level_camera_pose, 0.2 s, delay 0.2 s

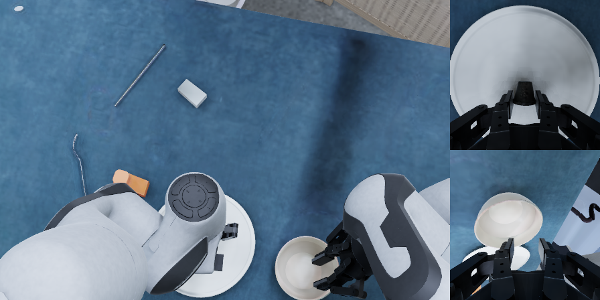R 168 972 82, -53 82 -23, -2 -28 -96, 34. L -43 1061 159, -1 100 0, -100 -1 9, 29. Camera 1090, 0 96 29, 100 0 0
R542743270447582477498472404034 L489765290499600500400499509029

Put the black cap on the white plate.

R546743266443581488509492401034 L489766290500600500400500509046
